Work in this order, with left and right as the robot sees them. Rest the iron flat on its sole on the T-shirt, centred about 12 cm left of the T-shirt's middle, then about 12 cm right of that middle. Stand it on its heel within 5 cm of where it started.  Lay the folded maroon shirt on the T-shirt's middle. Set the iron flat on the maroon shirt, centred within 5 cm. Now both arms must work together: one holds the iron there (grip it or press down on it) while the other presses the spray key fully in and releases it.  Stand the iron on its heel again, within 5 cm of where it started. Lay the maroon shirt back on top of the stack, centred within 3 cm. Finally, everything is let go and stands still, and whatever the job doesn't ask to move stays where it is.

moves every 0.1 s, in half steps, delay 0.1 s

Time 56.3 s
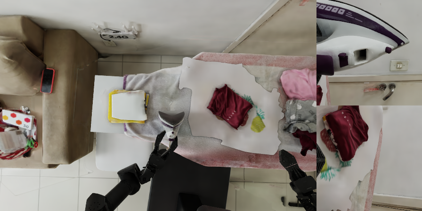C587 R642734208469543585594500534000e647691068 L516746229546489588588500453050e440703146

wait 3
R497498508500498500500 L500482500
R493496515500496498500 L500464500
R493494519500494498500 L510428504498500500490
R490494521498494500500 L521398508494500497490
R485494530496492497500 L559394522483498493490
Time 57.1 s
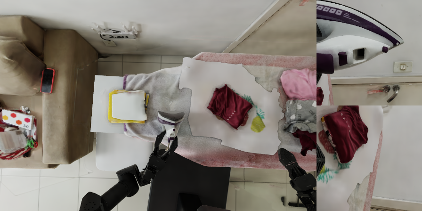C587 R641734211467544584593500537000e651693071 L515740230545495589589501455048e436695150

R479488541499490496500 L590410529471496491460
R473484552499488496500 L618416534463496490460
R470484556496486497500 L631416544461494489460
R470482560497484495500 L638414547462492486490e547618484
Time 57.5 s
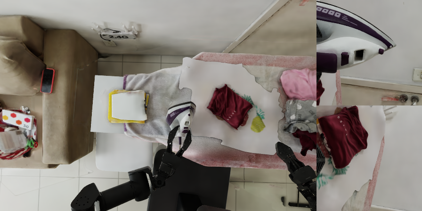C587 R636733219462547579590500544000e662696080 L532731237539521590592489463047e434688160

R473482562497486495500e574506591 L639410554462490484490e602684511
R471482562497486495500e571498597 L642416562460488483490e666702576
R472486560495484493500 L651416566460490483490e719672636
R472486560495484495500 L650422564461492481490e728606652
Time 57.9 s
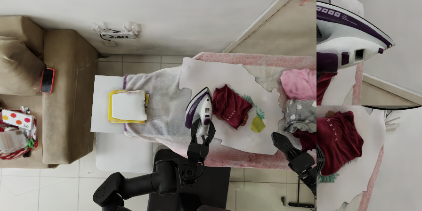C587 R630731230455551573585500553000e675697098 L556727245532552579594473479047e453714166

R473482562497486495500 L627448564460488485490
R474484560497486495500 L604478558456484487490
R472484560497484493500 L597492551455486488490
R474484560497486493500 L577502547453486490490e548384628
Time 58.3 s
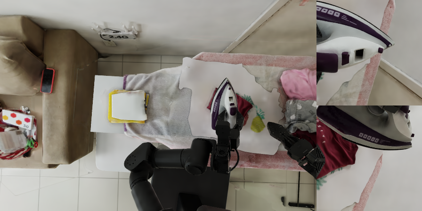C587 R624729242449555566579500561000e685694118 L582722253534573559591459499047e482717197

R476482561497486495500 L563498547457484489490e564436567
R477484555497488495500 L549490533464486486490
R479482551499490496500 L536490524468488487490
R477482543498490498500 L515494519468488485490
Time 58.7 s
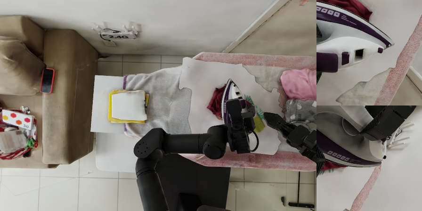C587 R619727252445560559573500568000e687692136 L593726258534587535588457521047e491703212

R482486537498492500500 L504500513468488483490e494476513
R485488528500494500500 L501518508468488485490e482478509
R490492521 L496532510470490487490
R491494517498496500500 L498548510481492491490
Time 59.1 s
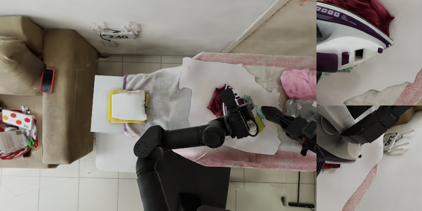C587 R616725258443561555569500572000e684694146 L594731259540590515582457538047e491701213

R491496515 L498560510491494494490
R494494511 L501546504e484496499
R497498504 L502530502e483486505
L497512508502498500520
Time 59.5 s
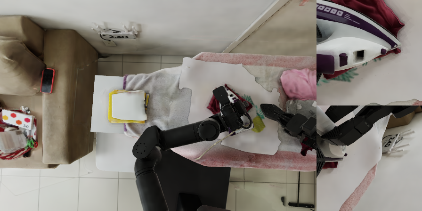C587 R615725260442562554568500573000e683694149 L594742259544590509579457543046e489703212

L497508506502498500520
L495506505500498500518
L495504503500498500508
hold
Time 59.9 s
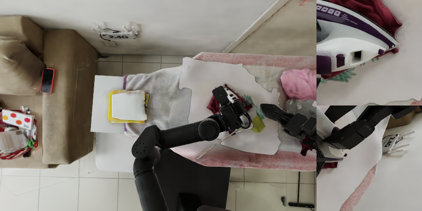C587 R615725260442562554568500573000e683694149 L594742260543589510579456543064e488702213

hold
hold
hold
hold
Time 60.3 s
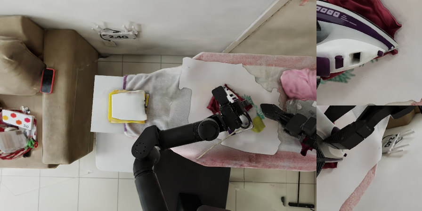C587 R615725260442562554568500573000e683694149 L594743260543590511579457543065e488702212

hold
hold
hold
hold
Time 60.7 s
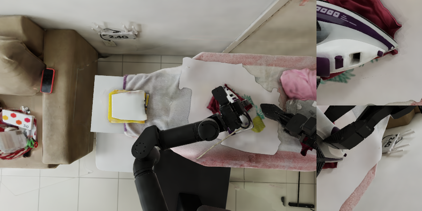C587 R615725260442562554568500573000e683694149 L594743260543589511579457543065e488702212

hold
hold
hold
hold
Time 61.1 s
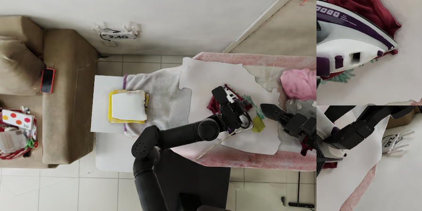C587 R615725260442562554568500573000e683694149 L594743260543589511579457543065e488702212

hold
hold
hold
hold
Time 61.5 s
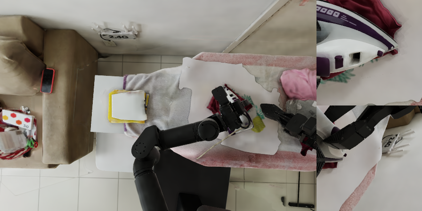C587 R615725260442562554568500573000e683694149 L594743260543589511579457543065e488702212

hold
hold
hold
hold
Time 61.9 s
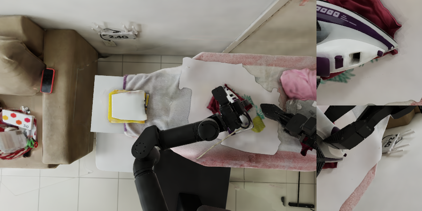C587 R615725260442562554568500573000e683694149 L594743260543589511579457543065e488702212

hold
hold
hold
hold
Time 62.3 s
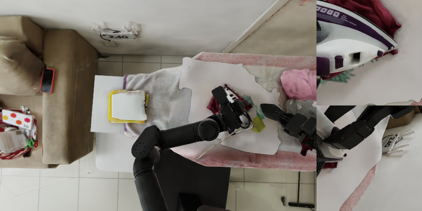C587 R615725260442562554568500573000e683694149 L594743260543589511579457543065e488702212

hold
hold
hold
hold
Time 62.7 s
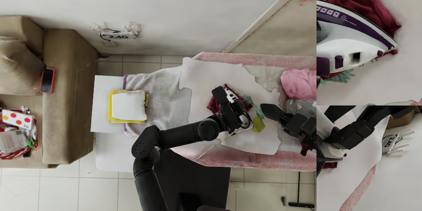C587 R615725260442562554568500573000e683694149 L594743260543589511579457543065e488702212

hold
hold
hold
hold
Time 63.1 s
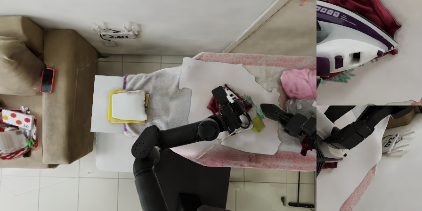C587 R615725260442562554568500573000e683694149 L594743260543589511579457543065e488702212

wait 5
L494484499
L487470496
L482448501498502500489
L481434505498504498489e477454518
L498434526495510493463e491446527
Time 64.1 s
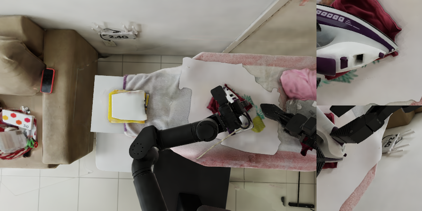C587 R615725260442562554568500573000e683694149 L591736259544590508579457543060e487700213

L511446540491514492468
R485500493 L512478537493508495460
R469500489 L506502523496504497466
R436498473500502500500 L503510507498502500477
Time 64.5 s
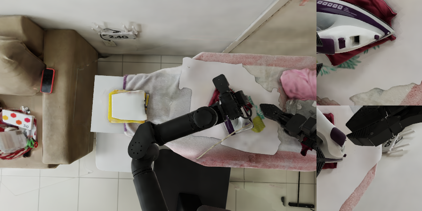C587 R615725260443562554569500573000e683695149 L592728264548588502580456540024e487693217

R413498463500504500500 L502504502500500502491
R413510463500502500500
R432524472
R463542482
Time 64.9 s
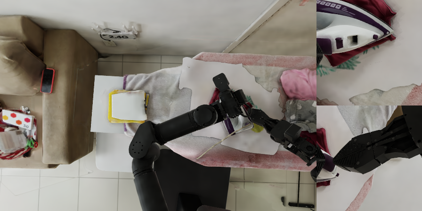C587 R599726255445562556571499571000e677702152 L592730265548588500581456539000e488693217

R484550487
R496548489 L500510500
R500542490 L500518502
R502532490 L500528500
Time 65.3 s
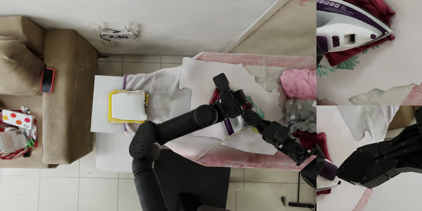C587 R596731254444560557571498571000e675706150 L593730265548588501581456539000e488693217

R502528488 L498532498
R502526486494500499500 L498534498
R502526486494500499500 L498534500
R502526486492500499500 L498530500
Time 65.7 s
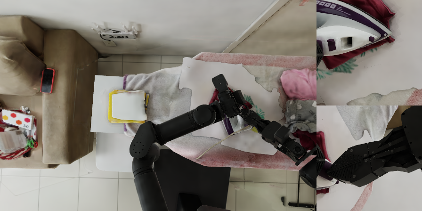C587 R596732255444559558571498571000e675706149 L593735265548588501581456539000e488695217

R502524486492500499500 L496528497
R502524486492500499500 L496520497
R500524486494500497500 L495518495
R500522486494500497500 L495518495
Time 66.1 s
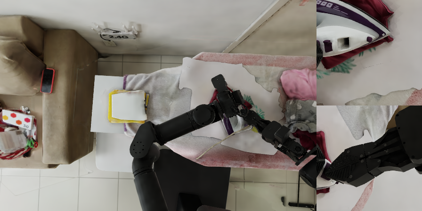C587 R596732255444559558571499570000e675706149 L593737266549587501580455539000e488695216

R500522486494498499500 L493518495
R500522486494498499500 L493518495
R500522486494500499500 L493518495
R500522486492500499500 L493518495
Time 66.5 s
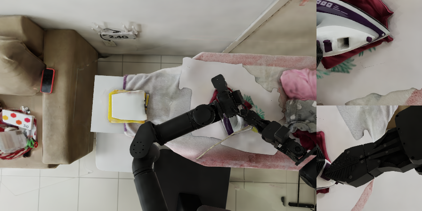C587 R596732255444559558571498570000e675706149 L593737266549587501580455539000e488695216

R500522486492500499500 L493516495
R500522488494498497500 L493504495
R500522488494498497500 L493494495
R502522486494500497500 L495472495
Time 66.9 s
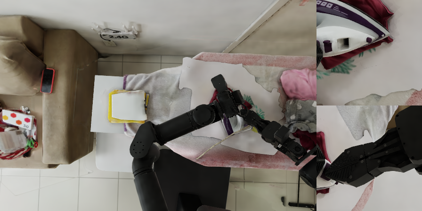C587 R596732255444560558571499570000e675706149 L593737265548588501581456539000e488695216

R502522486494500499500 L498450498
R502522486494500499500 L502452502
R502524486494498499500 L502466502
R502508486494498497500 L502484498500500498530
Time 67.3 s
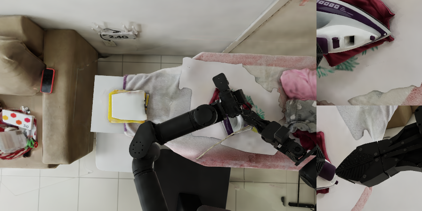C587 R596732255444559558571499570000e675706149 L592731265547588500581457539000e488693217

R502494488492500497500 L502492498500502498530
R509470493 L502496500500502498525
R516446501 L500498502500500500509
R548452516
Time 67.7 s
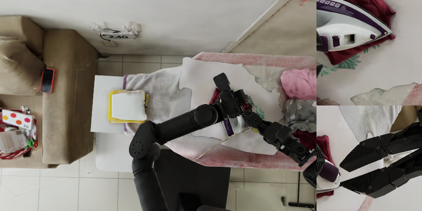C587 R597729253444563555571501571000e676705151 L593729265548588500581456539028e488692218

R573472524
R589496523 L498504489500500500515
R584502518 L495508481500500500515
R561506512 L491516470500500500531
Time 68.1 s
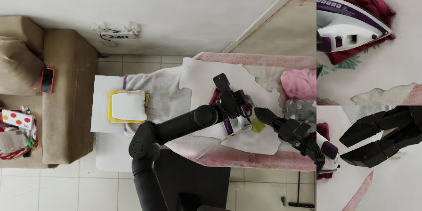C587 R609724257444561555570500571000e681699149 L592729264548588500581456539036e487693217

R541506509 L489520466500500500524
R518504503 L491518468498500500528
R510504502 L492516474498500500518
R502502498 L496510487500500500511
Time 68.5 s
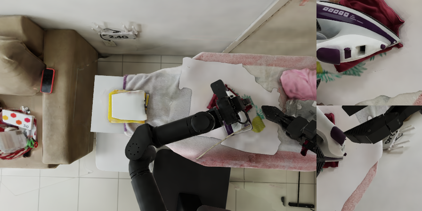C587 R616724258444562556571500571000e683696147 L591731259548588500581456539064e484695215

L499506494e494494501
L499504496e495492503
L498502500
hold
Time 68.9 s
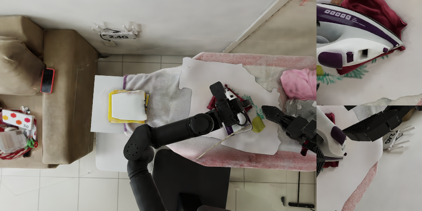C587 R616724258445562556571500571000e683696147 L590733257548588500581456539075e482695215

hold
hold
hold
L506512499500502500500
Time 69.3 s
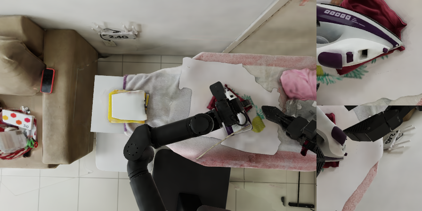C587 R616724258445562556571500571000e683696147 L590733257548588500581456539075e483695215

L512526498498504502500
L519540497498506502496
L522548500498506502500
L518544499498504502495
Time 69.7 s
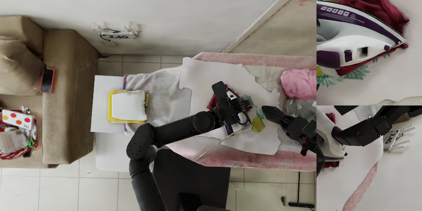C587 R616724258445562556571500571000e683696147 L593738257548588498582456537074e485696215

L514534498
L506518499500502502460
L500510498500502502460
L498504500500500500460
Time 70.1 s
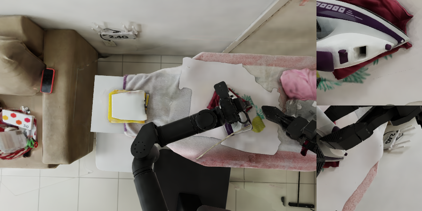C587 R616724258445562556571500571000e683696147 L596743257547588497583457536054e488697215

L500500500500500500460
L500500500500500500460
L500500502500500500460
hold
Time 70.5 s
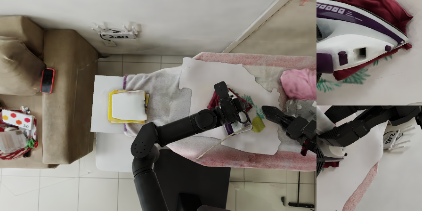C587 R616724258445562556571500571000e683696147 L596743257547588497583458535047e488697215

hold
hold
hold
hold
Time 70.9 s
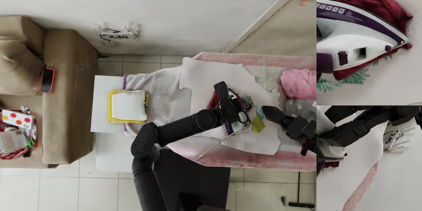C587 R616724258445562556571500571000e683696147 L596743257547588496583458535047e488697215

hold
L500500500500500500514
L500500500500500500514
L500500500500500500513
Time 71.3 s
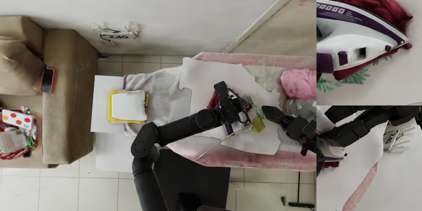C587 R616724258445562556571500571000e683696147 L596743257547588496583458535050e488697215

L500500500500500500506
hold
hold
hold
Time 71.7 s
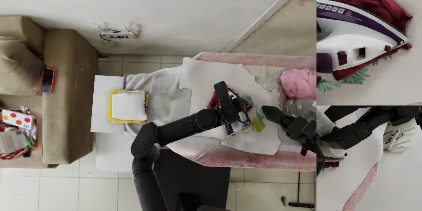C587 R616724258445562556571500571000e683696147 L596743257547588496583458536059e488697215

hold
hold
hold
hold
L500502502500498498500
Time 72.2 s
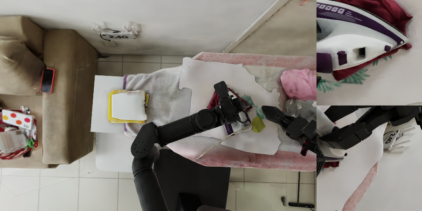C587 R616724258445562556571500571000e683696147 L596743257547588496583458536059e488697215

hold
hold
L500502500500500498460
L500502500500500498460
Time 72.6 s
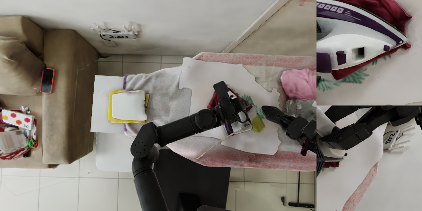C587 R616724258445562556571500571000e683696147 L596743257547588497583457536055e488697215

L498502500500500500460
L500500500502500500460
L500500500500500500460
L500502502500500500460
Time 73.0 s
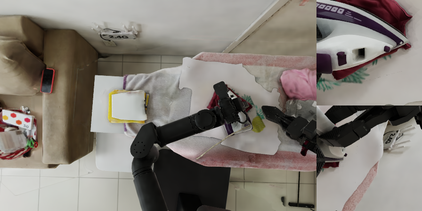C587 R616724258445562556571500571000e683696147 L596743257547588497583456536046e487697215

hold
hold
hold
hold
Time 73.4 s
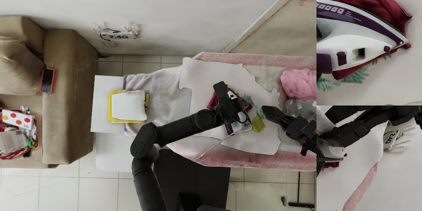C587 R616724258445562556571500571000e683696146 L596744257548588497583456536046e487697215

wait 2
R503502494502502500514 L500482500
R506502489502502502506 L500464500
R507504483502502502506 L502432500508502501490
R509504485502504500500 L508404503516504499490
R512506476502506500505 L515400507533506499490
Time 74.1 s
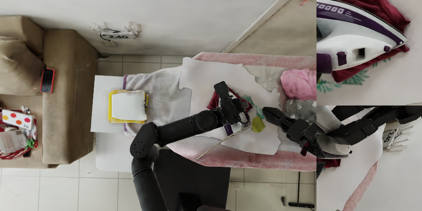C587 R618725256445561557572500569005e684695142 L594739257544590499584459535046e487695216

R515506470502508502505 L515414509544508503490
R521512459504510503511 L510442500542510505490
R522514453506510503509 L509458495536510504490
R523518445503510505514 L489464492540508503490e469472503
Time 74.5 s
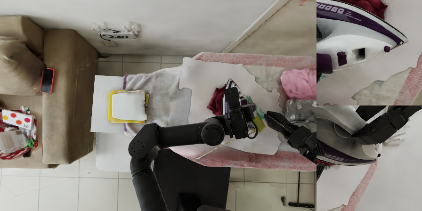C587 R621725250448558563576498565013e685695132 L595727259541589520587456520046e485691218

R526518443501512504511 L476460488546510504490e452470498
R530518444504514503515 L457458481552512507490
R527516446503512505511 L447456475554512505490
R526516443503512505515 L428460468554512503490
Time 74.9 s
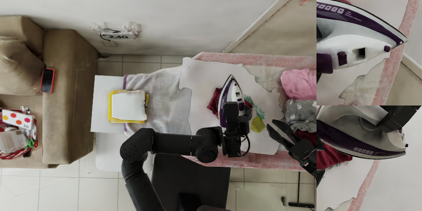C587 R626727240452554569581498558028e683695114 L587722257538580547590457499046e476687215

R527514446505514505511 L419464460554512503490
R523516445503514505515 L410474455554512503490
R525516445503512505510 L405478452552512503490
R525512445505512505514 L393492450552510503490
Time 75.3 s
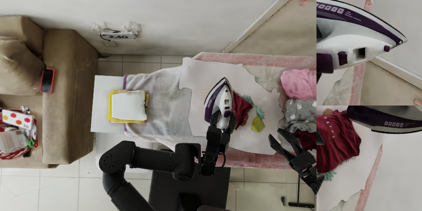C587 R632729229457550575586498551044e674698096 L569717252540557572591466477046e455686202

R527516446503514505510 L387498449552510503490
R525516447503512505514 L381514446548508502490
R524512451503512505510 L379522447547508500490
R524512455501512504512 L378538451547508500490
